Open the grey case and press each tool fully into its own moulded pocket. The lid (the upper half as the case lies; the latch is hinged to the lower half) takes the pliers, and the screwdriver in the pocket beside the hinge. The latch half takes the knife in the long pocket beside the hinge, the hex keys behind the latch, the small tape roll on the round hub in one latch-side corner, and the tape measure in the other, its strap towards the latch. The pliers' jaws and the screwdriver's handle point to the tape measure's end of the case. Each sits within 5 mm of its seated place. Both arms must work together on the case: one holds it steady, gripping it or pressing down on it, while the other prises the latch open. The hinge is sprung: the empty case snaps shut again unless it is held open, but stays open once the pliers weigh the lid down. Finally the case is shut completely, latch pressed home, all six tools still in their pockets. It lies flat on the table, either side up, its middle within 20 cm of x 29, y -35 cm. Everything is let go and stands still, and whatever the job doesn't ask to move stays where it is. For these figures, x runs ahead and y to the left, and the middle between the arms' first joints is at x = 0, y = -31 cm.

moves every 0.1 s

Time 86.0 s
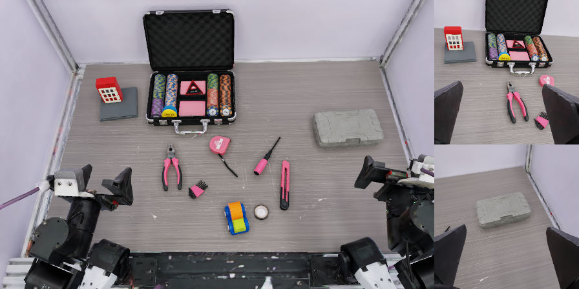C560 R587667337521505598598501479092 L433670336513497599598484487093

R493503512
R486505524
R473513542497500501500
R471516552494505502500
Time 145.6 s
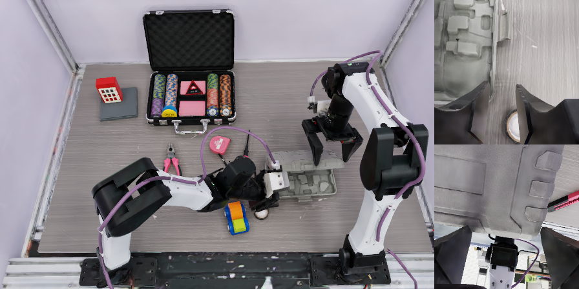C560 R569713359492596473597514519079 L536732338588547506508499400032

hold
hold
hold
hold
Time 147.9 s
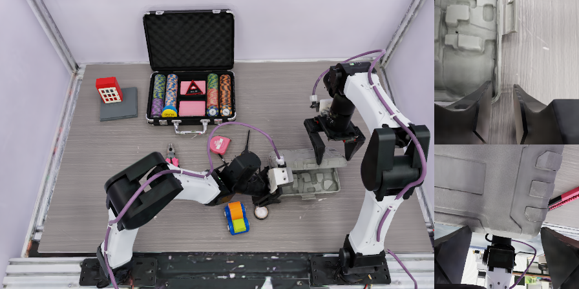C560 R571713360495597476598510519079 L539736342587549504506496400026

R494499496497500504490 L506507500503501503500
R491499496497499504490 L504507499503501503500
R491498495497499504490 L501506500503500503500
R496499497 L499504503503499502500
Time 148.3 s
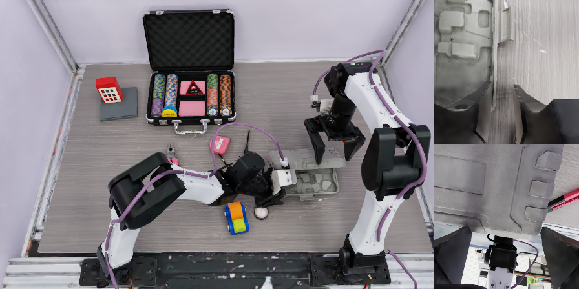C560 R570713360493597475598512518079 L540737341586550502505496400026

R496499497 L499504503503499502474
R496499497 L499504503503499502474
R496500499 L499504502502499502485
R496501501 L499504502
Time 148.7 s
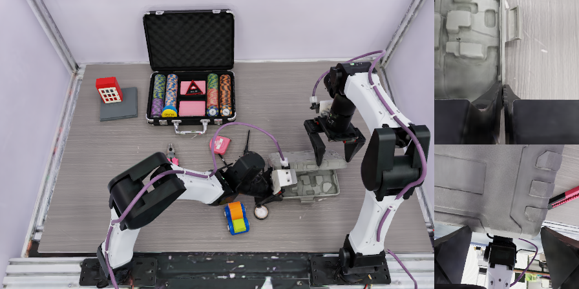C560 R570712359493596473597512519079 L540737341586551502505496400005

R496501501 L499503502
R496501501 L499504502
R496501501 L499504502
R496501501 L499504502
R497502499 L500504500
R497504496 L500504497
R497504495 L500504497
R497506493 L500504494
R497506490 L500504492
R497504489 L500504491
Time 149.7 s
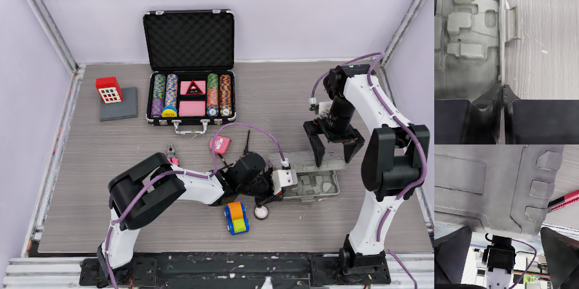C560 R570714359493596474597512520079 L540737341586551503506497400005

R497501489 L499504491
R496499490 L499504492
R496499491 L498504493
R496498492 L498504493
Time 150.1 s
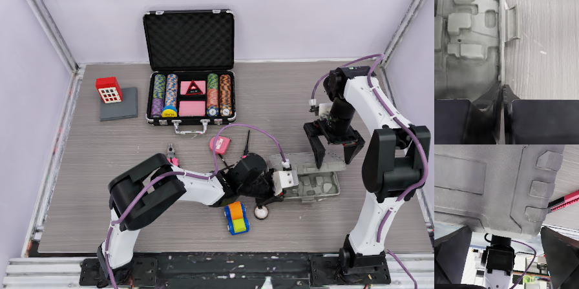C560 R570715358493596474597512521079 L541737341586551504506498400005

R496498492 L498504493
R496498492 L498504493
R496498492 L498504493
R496498492 L498504493
R495499491 L497503492
R493500490 L495502492
R494500490 L494502491
R494499490 L493501490
R494498491499502501514 L493501491
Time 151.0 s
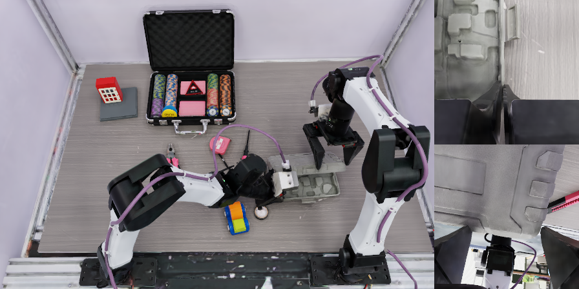C560 R570715358493596474597513521079 L540737340586551504506498400005

R495498492499502501514 L494502492
R498492480510503497512 L495502493
R505488472523505491500 L495502493
R505487468533506491460 L495502493
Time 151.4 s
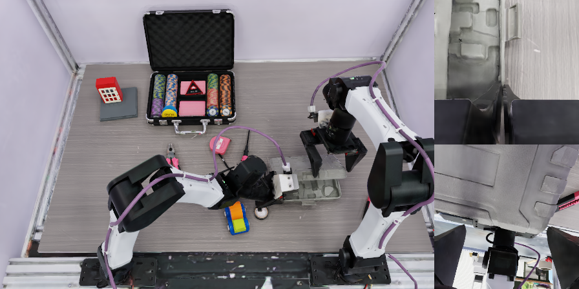C560 R568713349492598482597512523087 L541737338586551502503499400005

R502487474538508493460 L494502497
R503501491542509496460 L493502500499497500497
R509515512547510497475 L493502500499497500497
R509519524551510498480 L494502499
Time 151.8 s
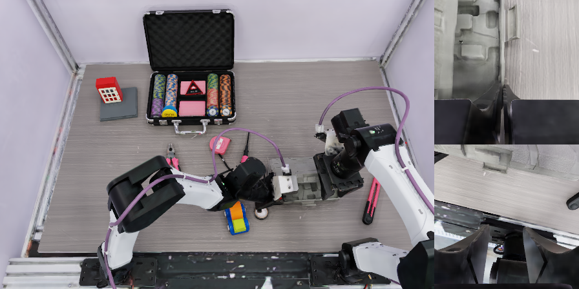C560 R564711333486598514597511524035 L540737338586550504504500400004

R508515532554510499491 L495502499
R507508537557511500500 L497502499
R508503538558513501500 L497502499
R511496540545514499500 L498502499
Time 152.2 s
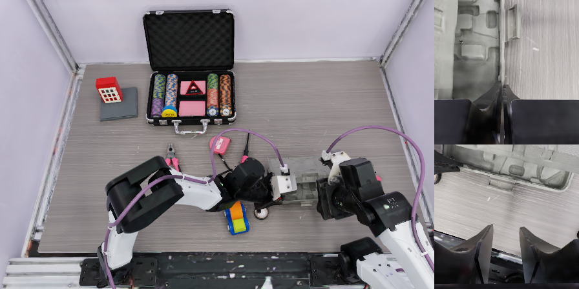C560 R562719330475581553595509531030 L540737338586550504506499400004

R514488542532515497500 L498502499
R516482543520517496500 L498502500
R518485539515517495500 L498502500
R518487535514516495500 L498502500
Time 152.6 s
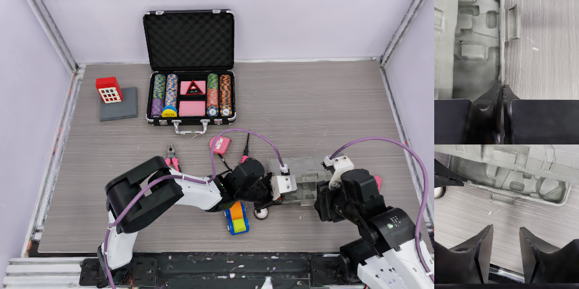C560 R561718332474574562595507530030 L539737338586550505506499400004

R518487534514515494500 L499502500
R517488531513514494500 L499502500
R516488527512512495500 L499502500
R513488522511510496500 L499502500
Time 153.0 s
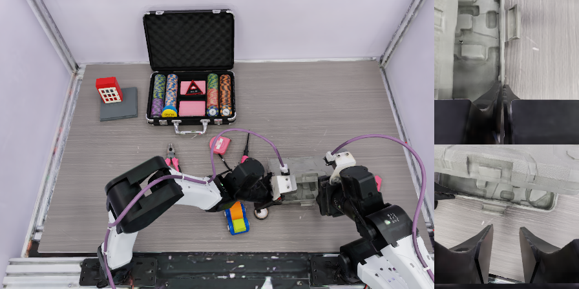C560 R563717337481572567597504524030 L539737338586550505506499400004

R510489518510508497500 L499502500
R507491513507505497500 L499502499
R505495508505503498500 L499502499
R502497504 L499502499
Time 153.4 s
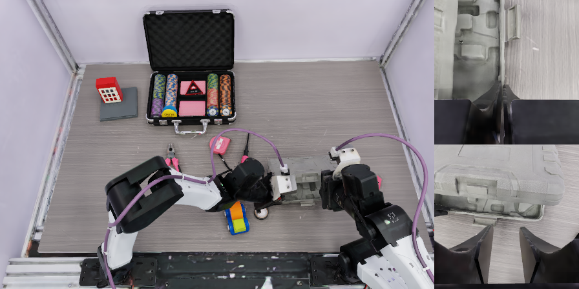C560 R565715341486567573598500518030 L539737338586550505506499400004

L499502500
L499502500
R499501498 L499502499
R499501498 L499502499
R499501498 L499502499
R499501498
R499501498 L499502499
R499501498
R499501498
R499501498
R499501498
R500501498
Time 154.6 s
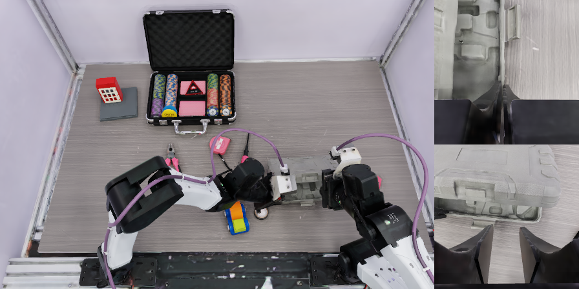C560 R565715341487566574598500517030 L539737338586550504506499400004

R500501498
R500501498
hold
hold
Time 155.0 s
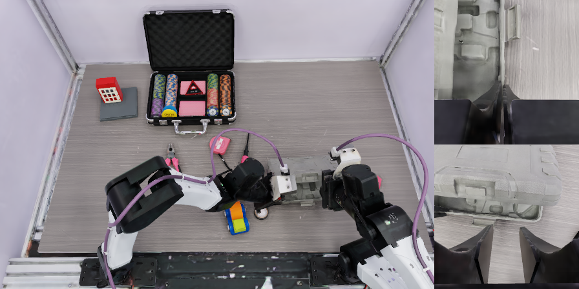C560 R565715341487567573598500518030 L539737338586550504506499400004

hold
hold
hold
R500514503501501500470
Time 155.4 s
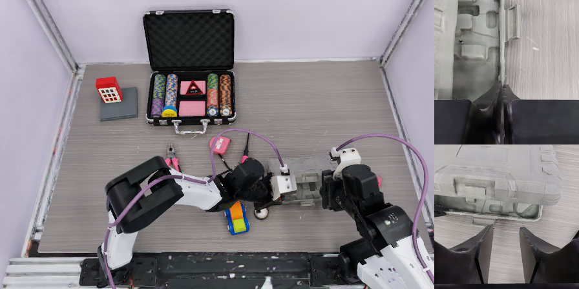C560 R565715340487567573598500518025 L539737338586550504506499400004

R500529506501502500470
R500532507502502500481 L500501500
R499531512505503501500
R498526518508504502500
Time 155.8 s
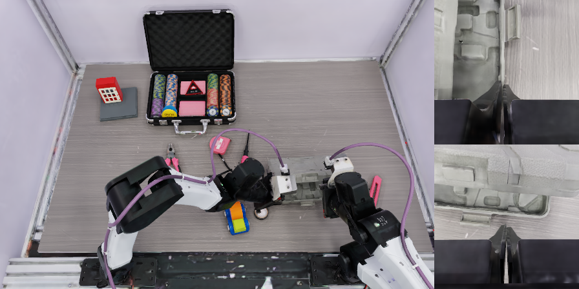C560 R566728339488571570598499518000 L539737338586550504506499400004

R498520519509504503500
R499508517508504503500
R498495516508503503500
R497483524508503502500
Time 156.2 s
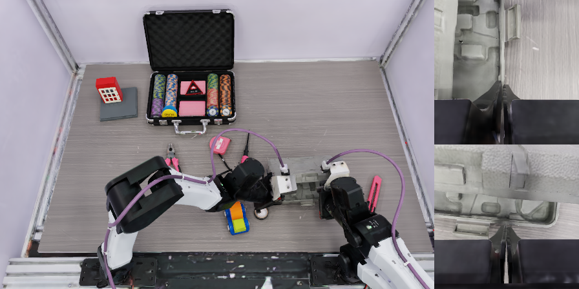C560 R565734341488568572598499517000 L539737338586550504506499400004

R498479530505503502500
R499471534504503501500
R498459540506502502500
R495450543510500503500
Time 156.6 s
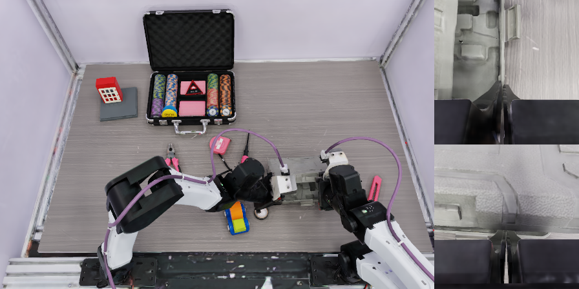C560 R565731346491572569599499515000 L539737338586550505506499400004

R495451541509500503500
R496454540508500502500
R496455541508500502500
R497458542507500501500
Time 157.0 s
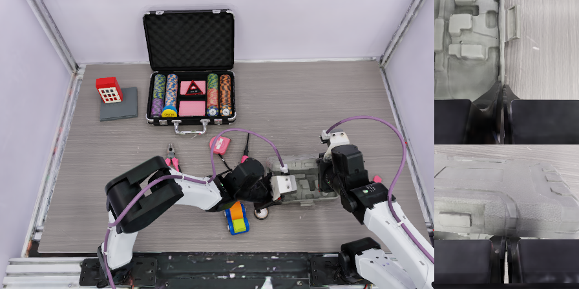C560 R564722356490570571599500515000 L539737338586551505506499400004

R498462542506500501500
R498467545504500501500
R498471548502500501500
R498481552497500500500
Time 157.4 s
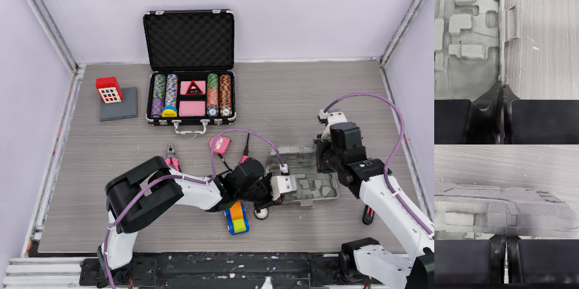C560 R563716367490572569599500515000 L539737338586551505506499400004

R498489554492500499500
R500492542493500499500
R500499539489499500500
R501503536486499500500
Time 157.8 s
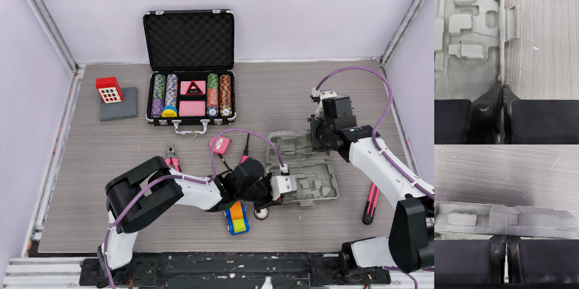C560 R562717379491580560599500515000 L539737338586551505506499400004

R502502533487500501500
R502510533486500504500
R503516527483499507500
R502523530481498511500
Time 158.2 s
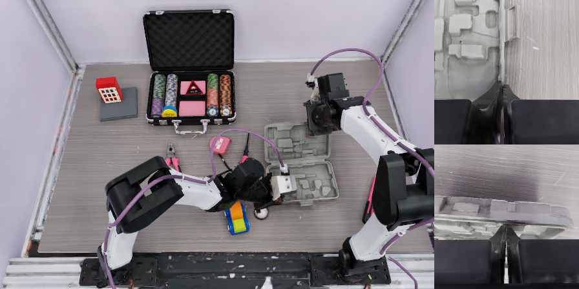C560 R561722390488588546599506514000 L539737338586551505506499400004

R501528528480498512500
R501523514484498510500
R499518507486497510500
R499512505489497510500
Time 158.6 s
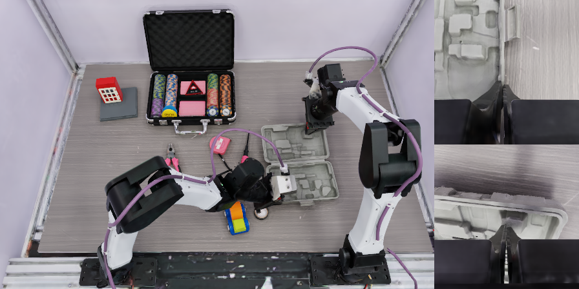C560 R561731396480593530598516514000 L539737338586551505506499400004

R500511508491497509500
R502511507492498508500
R502510503492498507500
R501507503494498506500
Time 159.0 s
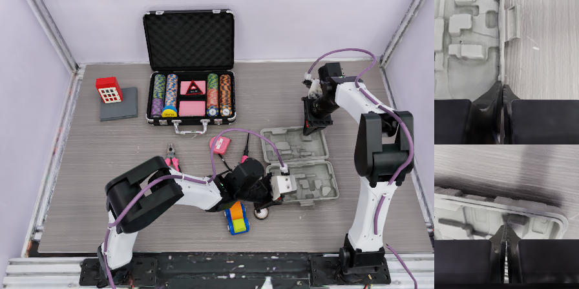C560 R561736397474594522596523514000 L539737338586551505506499400004

R502505504495499505500
R502505503495499505500
R503505503495499505500
R504506504495499505500
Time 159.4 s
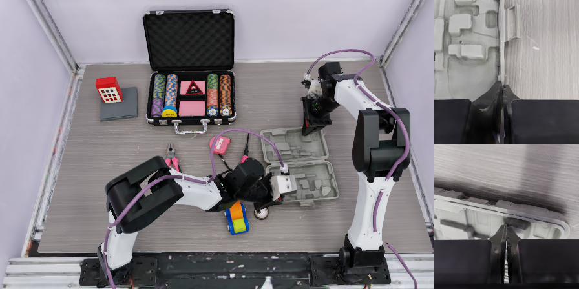C560 R560738398471594518595527514000 L539737338586551505506499400004

R504507502496499504500
R504506502497500503500
R504506501498500502500
R504506501
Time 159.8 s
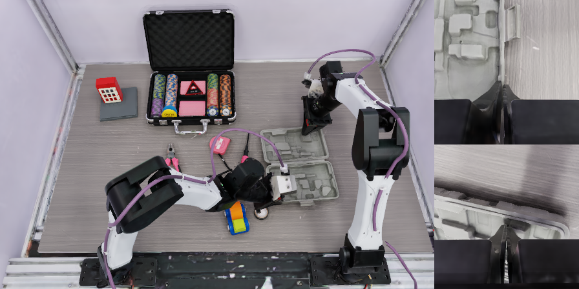C560 R560738399469594517595529514000 L539737338586551505506499400004

R504506501
R504506501
R504506501
R504506501
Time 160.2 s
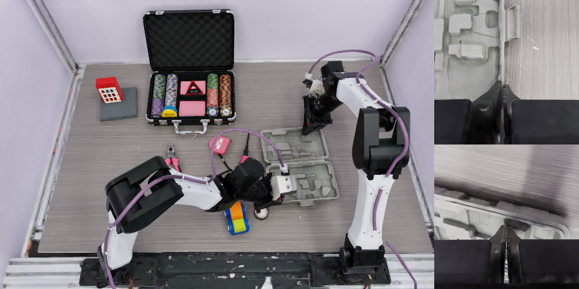C560 R560738399467593516594531513000 L539737338586551505506499400004

R504506501
R504506501
R504506501
R504506501 L500499500
R504506501 L500498500
R504506501 L500498500
R504506501 L500497500
R504506501 L500497500500500500523
R504506501 L500497500500500500523
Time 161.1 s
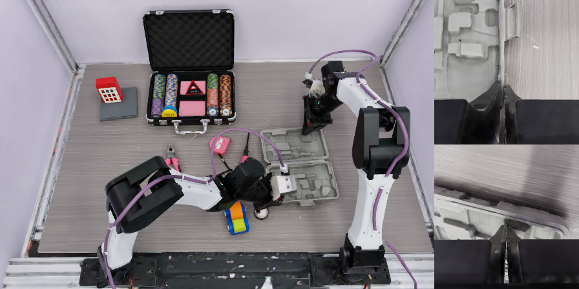C560 R560738399466593516594532513000 L539738338585552504506498400016

R504506501 L501497500500500500520
R504506500 L503494503
R504506501 L502494503
R504506500 L502494503
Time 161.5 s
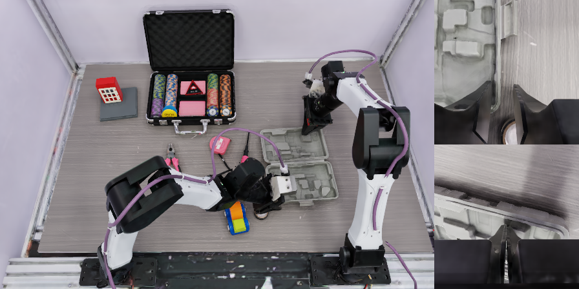C560 R560738399466593516594532513000 L539738337585553503505497400026

R504506500 L502495503
R504506501 L502476503
R504506501 L502457503
R504506500 L489444508501495501530
R504506500 L480434515502491502530
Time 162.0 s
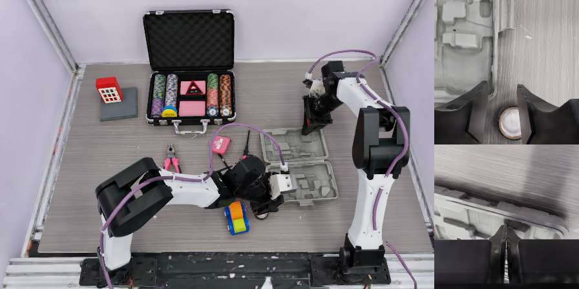C560 R560738399466593516594532513000 L535733336581558502507494400045

R504506501 L462438526502483505521
R504506500 L446448534502477509500
R504505501 L431465535499472514500
R504506500 L424477532497471517500
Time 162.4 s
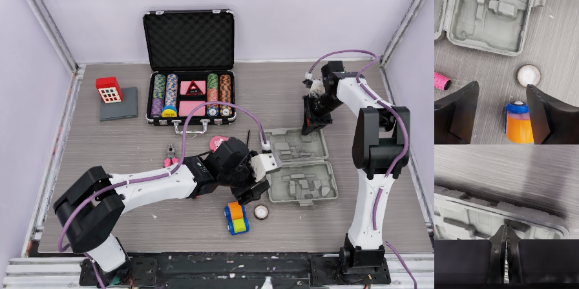C560 R560738399466593516594532513000 L517721343571568518529495404056

R504506501 L420489524495471517500
R504506500 L419496518495471517500
R504506500 L419502512494471516500
R504506500 L417510507493472516500
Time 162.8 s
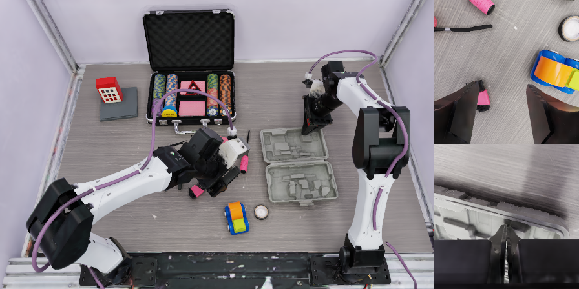C560 R560738399466593516594532513000 L492720348549582529556496418056

R504505501 L436523504494478512500
R504506500 L457532504497485508500
R504506500 L482524504501493503500
R504506500 L498510508504497499500
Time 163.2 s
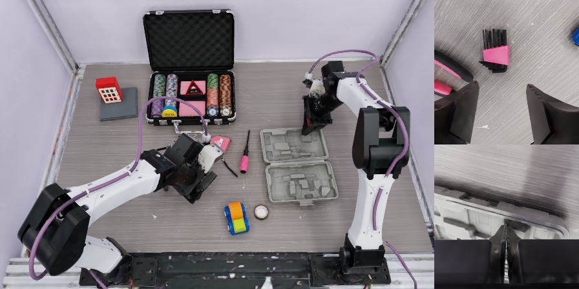C560 R560738399466593516594532513000 L475730345532591527569497428056

R504506500 L509497516507498495500
R504506500 L512494517508499494500
R504506501 L512494517508499494500
R504506500 L511494516508500495500
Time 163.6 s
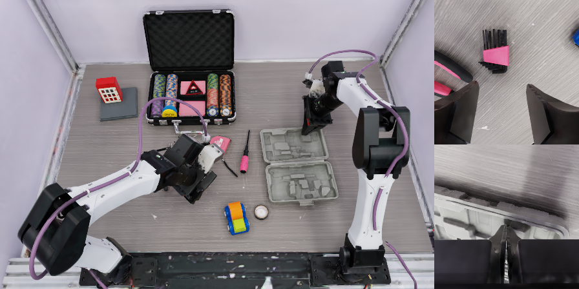C560 R560738399466593516594532513000 L475730346533590528570497428056

R504506500 L510494515507500495500
R504506501 L508496512505500496500
R504506500 L506497508504500497500
R504505501 L504498505502500498500
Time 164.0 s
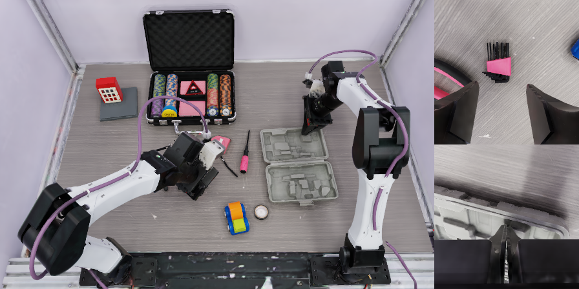C560 R560738399466593516594532513000 L477729349536588532570498428056

R504506500 L502499502
R504505501 L500500501
R504505501
R504506500
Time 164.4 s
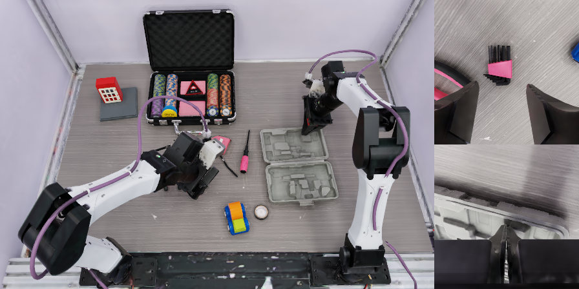C560 R560738399466593516594532513000 L478729349536587533570498429056

R504506500
R504506500
R504506500
R504506500 L499512501
R504506500 L498524503
R504506500 L498536503
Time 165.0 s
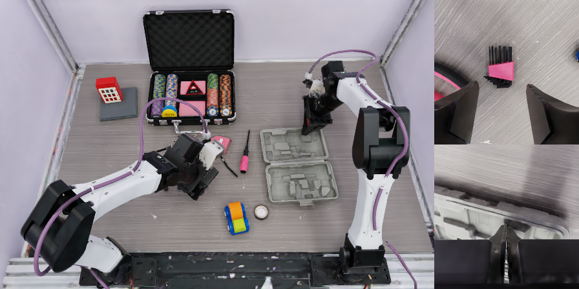C560 R560738399466593516594532513000 L477733349535588532571498429056

R504505501 L499539503
R504506501 L503527505503502499500
R504506501 L506514507504502497500
R504506500 L507502508505502497500
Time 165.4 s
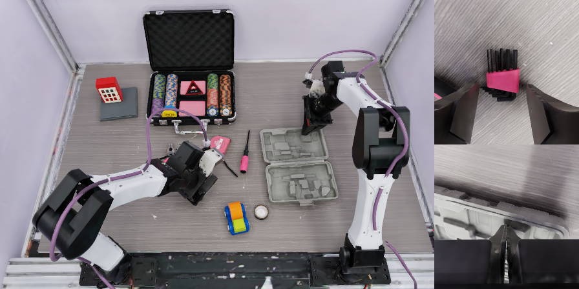C560 R560738399466593516594532513000 L476742350534588532571498429056

R504506500 L504502504503501498500
R504506500 L502502501
R504506500 L501502500
R504505500 L500502499
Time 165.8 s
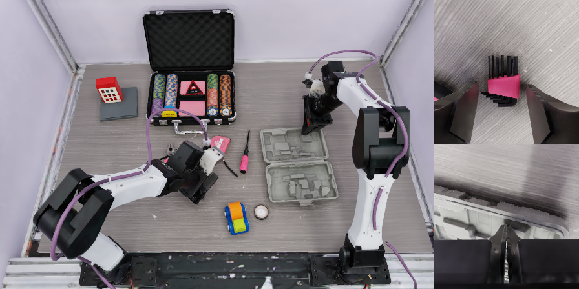C560 R560738399466593516594532513000 L477742351536587533571498429056

R504506500 L499502498
R504506500 L499502498500501501467
R504506501 L499502498500501501467
R504506500 L498502498499501501476
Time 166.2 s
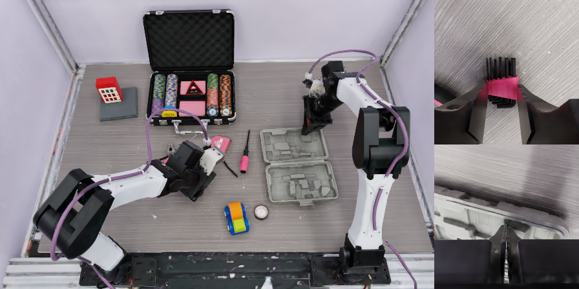C560 R560738399466593516594532513000 L478742351537587534570498429035

R504506500 L497500497499501501489
R504506500 L497500497499500502489
R504505501 L497500497499500502489
R504506500 L497500497
R504506500 L497500497
R504506500 L497500497
R504506500 L497500497
R504506500 L497480497
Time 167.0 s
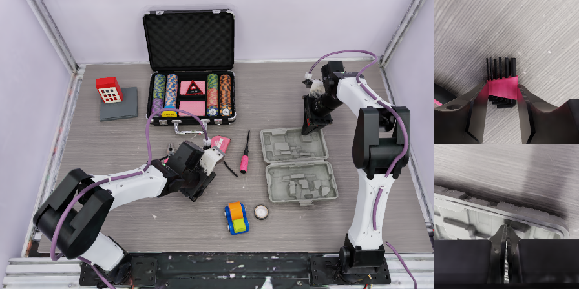C560 R560738399466593516594532513000 L477742351536587534570498429035

R504506500 L497461497
R504506501 L514449499499505500490
R504506500 L534442505501509498490
R504506500 L560456506501517498490
